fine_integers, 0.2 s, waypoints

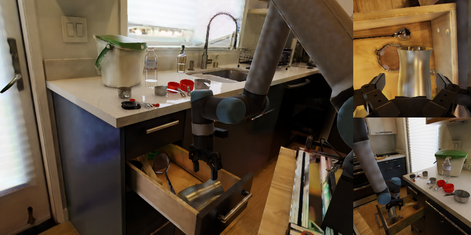R 437 43 -197, -20 2 -98, -97 16 20, 85. Camera 43 643 280, 64 -69 -35, -71 -70 7
43738,4325,-19660,19373,-22773,-2199,8496

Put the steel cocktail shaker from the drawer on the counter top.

43207,4546,-20035,19247,-22773,-2290,8496
